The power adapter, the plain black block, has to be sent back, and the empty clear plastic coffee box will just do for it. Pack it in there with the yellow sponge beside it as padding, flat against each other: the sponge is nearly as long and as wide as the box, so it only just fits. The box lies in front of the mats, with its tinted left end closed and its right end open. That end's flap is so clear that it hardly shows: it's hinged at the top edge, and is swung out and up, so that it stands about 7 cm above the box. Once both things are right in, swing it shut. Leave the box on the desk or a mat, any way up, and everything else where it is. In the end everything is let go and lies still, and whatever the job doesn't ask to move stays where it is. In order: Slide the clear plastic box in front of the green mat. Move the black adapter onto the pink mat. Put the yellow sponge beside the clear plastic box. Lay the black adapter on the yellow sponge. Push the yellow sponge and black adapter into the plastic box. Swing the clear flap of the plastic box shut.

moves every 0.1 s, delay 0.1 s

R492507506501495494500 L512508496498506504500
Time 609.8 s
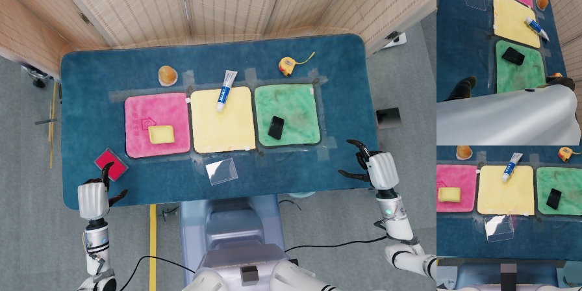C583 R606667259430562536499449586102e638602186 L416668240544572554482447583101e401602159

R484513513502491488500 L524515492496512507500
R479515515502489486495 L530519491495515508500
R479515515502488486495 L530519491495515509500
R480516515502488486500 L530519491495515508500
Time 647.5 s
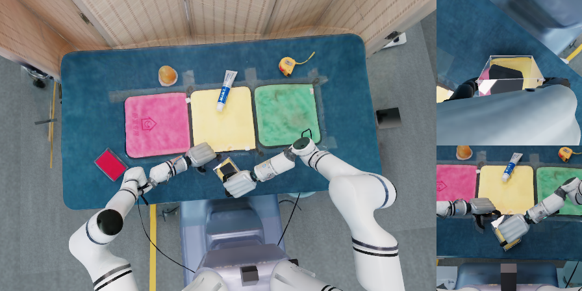C583 R516704236500600500424500435081e573603238 L490714252537579450580500560063e432615213

L482471526511499507500
L484468524510499507500
L492479514505499503500
L497493505
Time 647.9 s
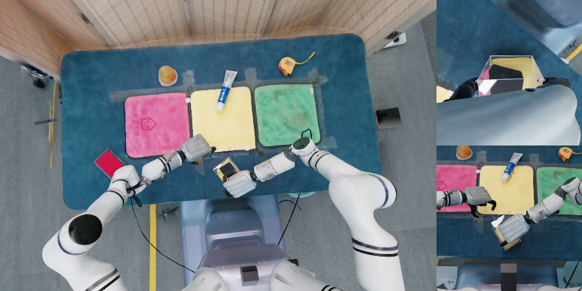C583 R516704236500600500424500435081e573603238 L484704261528588462580500560063e428604213

L500500499
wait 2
L500478499506500505500
L501455499512500509500
L504442501512498508500
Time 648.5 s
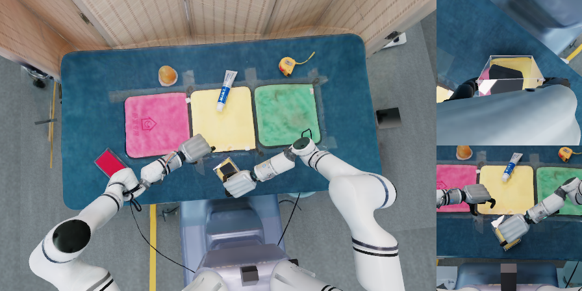C583 R516704237500600500424500435081e573603238 L484694261521593471581500558063e423596209

L501446497511498508500
L509460487508498505500
L510481485502497502500
L515485477501496501500
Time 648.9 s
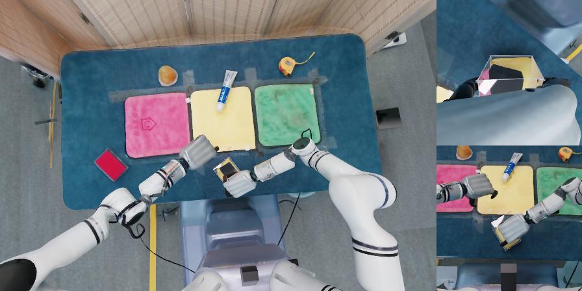C583 R516704237500600500424500435081e573603238 L486679259511598485582500558063e417585202

L518490475504498502500
L521499473502498501500
L511516485
L504526497
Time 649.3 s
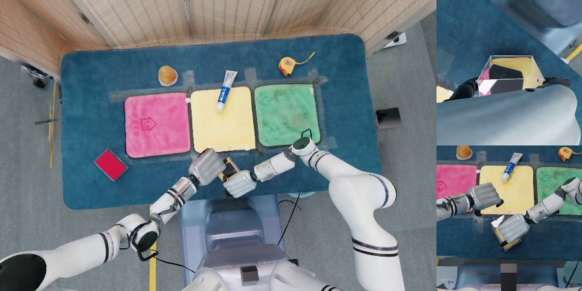C583 R516704237500600500424500435081e573603238 L493677249508599489581500559063e423580206

L489524513
L483517522
L487508518
L491514512
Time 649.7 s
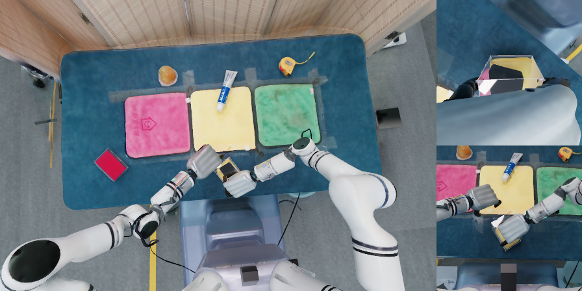C583 R516704237500600500424500435081e573603238 L489686254509599489580500560063e422588207

L491523515499500499500
L491518511
L496521506497501498500
L498529506495501495500
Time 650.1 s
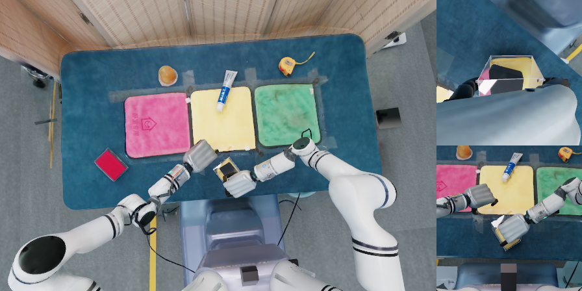C583 R516704237500600500424500435081e573603238 L486693259510599487579500561063e420595207

L495523504497501499500
L501522498495502498500
L507528495491501492500
L502523495495503497500
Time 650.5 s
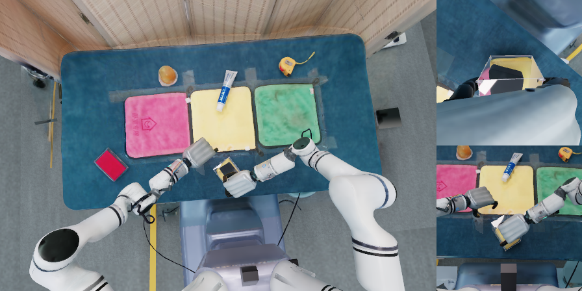C583 R516704237500600500424500435081e573603238 L486704259519595477579500562063e421604207

L507519489494503496500
L514520485488500490500
L514520480490502493500
L515512482494503495500
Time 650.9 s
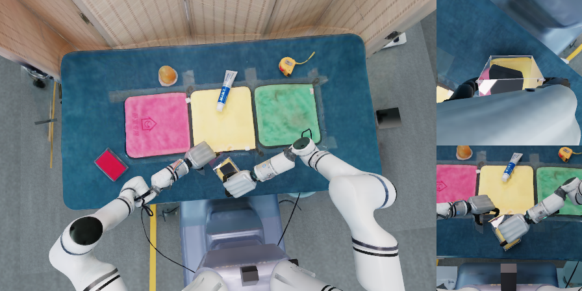C583 R516704237500600500424500435081e573603238 L489713254528589464579500561063e426610211

L514506485495501496500
L510504488497501498500
L506502493
L503501496
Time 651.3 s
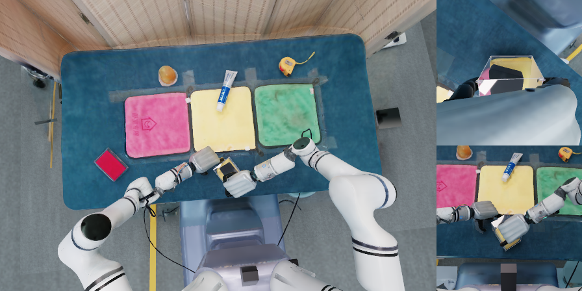C583 R516704236500600500424500435081e573603238 L493715249531585458580500560063e429613212

L496498505
L490494513
L482485519503501501500
L476478519504500502500
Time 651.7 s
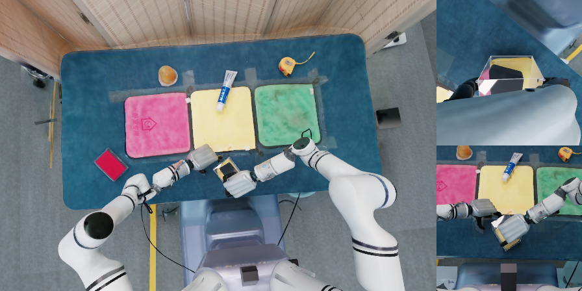C583 R516704236500600500424500435081e573603238 L490713252532585457580500560063e429611213

L472472518504500503500
L472468517505501504500
L484480510503500502500
L495494503
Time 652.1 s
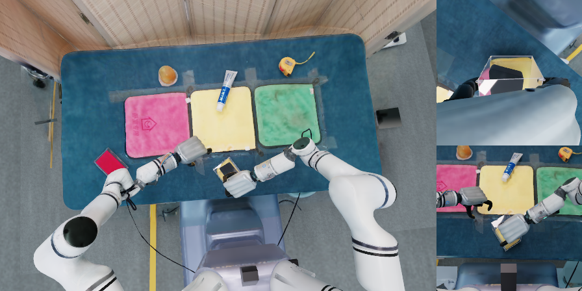C583 R516704236500600500424500435081e573603238 L480703259529588462580500560063e427602213

hold
hold
hold
R500500500500499500514
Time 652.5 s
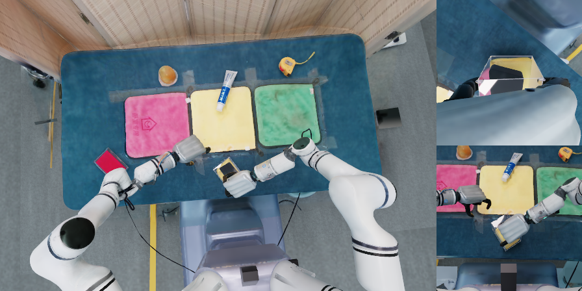C583 R516704236500600500424500435081e573603238 L479702259529588462580500560063e426601212

R500500500500499500505
hold
hold
hold
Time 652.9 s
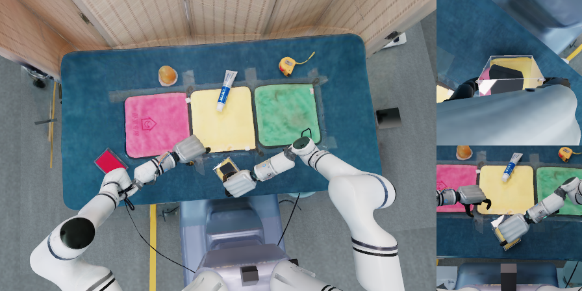C583 R516704237500600500424500435082e573604238 L479702259529588462580500560064e426601212

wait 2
R500500499500500500519
R500500499500500500519
R500500500500500500509
hold
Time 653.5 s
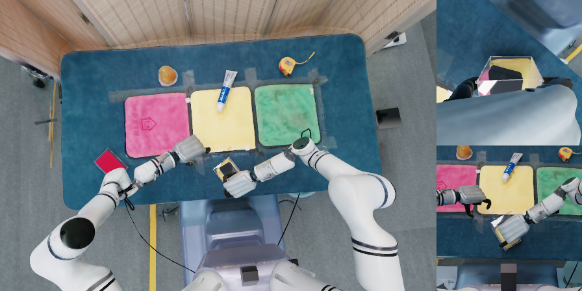C583 R516704236500600500424500435092e573602238 L479702259529588462580500560064e426601212

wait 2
R500485500
R500470500
R504462506
R509462509
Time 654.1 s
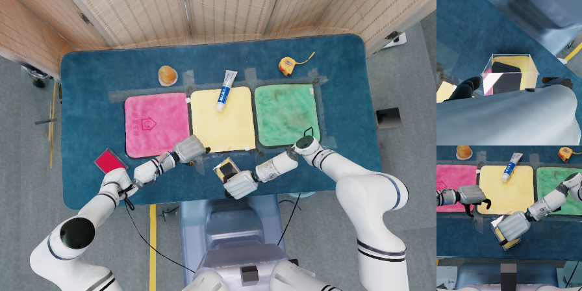C583 R516696237500600500424500435092e574596238 L479702259529588462580500560064e426601212

R516462513
R521461515
R514477510
R504494503
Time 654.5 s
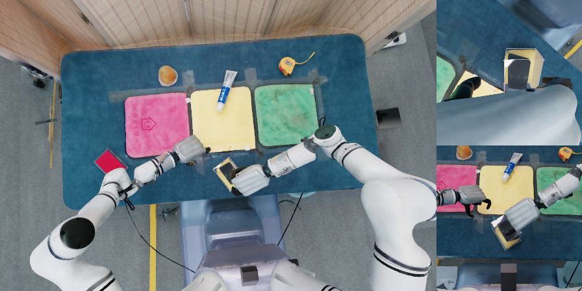C583 R522681242500600500424500435092e578585237 L479702259529588462580500560064e426601212

R501501499
hold
hold
hold
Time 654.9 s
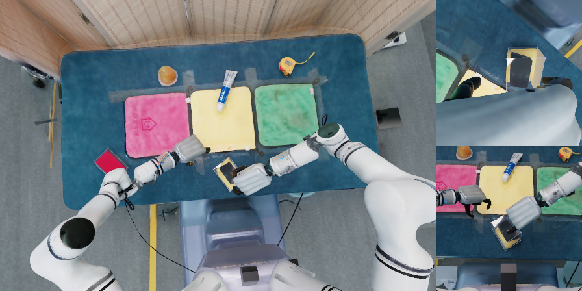C583 R523681242500600500424500435092e578584236 L479702259529588462580500560064e426601212

hold
hold
hold
hold
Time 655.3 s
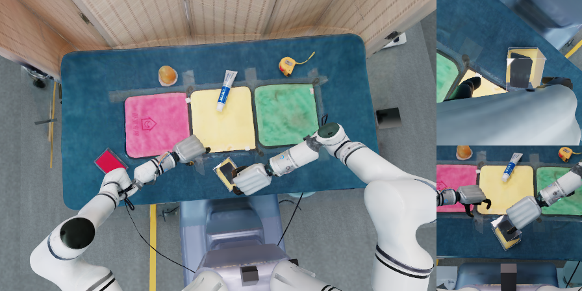C583 R523681242500600500424500435092e578584236 L479702259529588462580500560064e426601212

hold
hold
hold
hold
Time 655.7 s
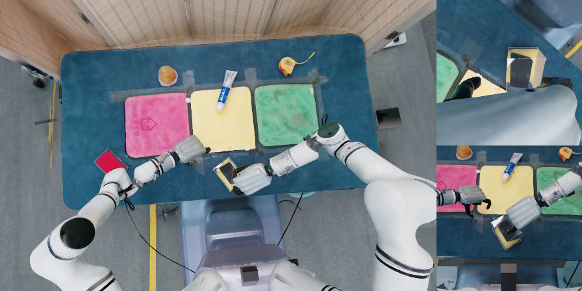C583 R523681242500600500424500435092e578584236 L479702259529588462580500560064e426601212

hold
hold
hold
hold
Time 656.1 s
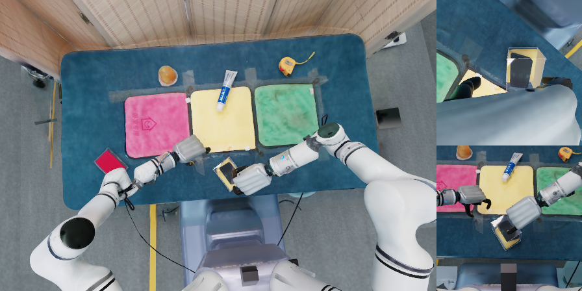C583 R523681242500600500424500435092e578584236 L479702259529588462580500560064e426601212

done
